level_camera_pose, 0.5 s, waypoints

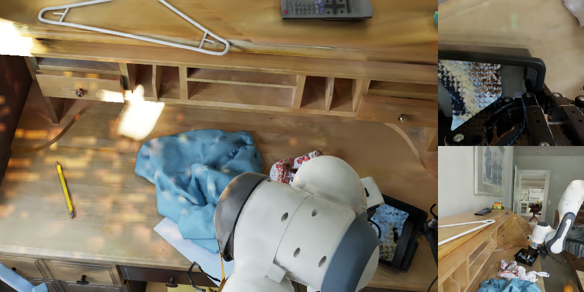R 292 1303 638, 24 96 17, -89 14 44, 7. Camera 1352, 0 83 56, 100 0 0
R573826409524596517411514544007

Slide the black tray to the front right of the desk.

R583827414524595518411514544000
